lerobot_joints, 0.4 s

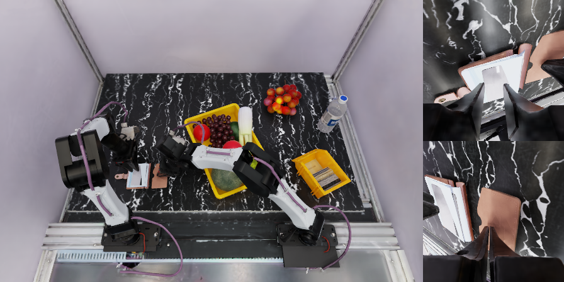R joints 62 136 101 -17 -3 67, 236 230 16, 24 57 -79, 1 -81 -58, 0. L joints 15 104 63 -56 18 21, 252 333 32, -2 -33 -94, -7 -94 33, 24. Camera -172 14 963, 50 1 -86, 0 -100 -1
{"right_j1.pos": 62.4, "right_j2.pos": 136.4, "right_j3.pos": 101.0, "right_j4.pos": -16.9, "right_j5.pos": -3.0, "right_j6.pos": 66.8, "right_grip.pos": 0, "left_j1.pos": 14.8, "left_j2.pos": 104.5, "left_j3.pos": 63.5, "left_j4.pos": -55.8, "left_j5.pos": 18.4, "left_j6.pos": 20.5, "left_grip.pos": 27}

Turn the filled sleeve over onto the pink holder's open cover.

{"right_j1.pos": 62.4, "right_j2.pos": 137.0, "right_j3.pos": 101.4, "right_j4.pos": -17.6, "right_j5.pos": -2.7, "right_j6.pos": 67.1, "right_grip.pos": 0, "left_j1.pos": 16.1, "left_j2.pos": 105.5, "left_j3.pos": 63.4, "left_j4.pos": -53.0, "left_j5.pos": 19.6, "left_j6.pos": 15.2, "left_grip.pos": 28}
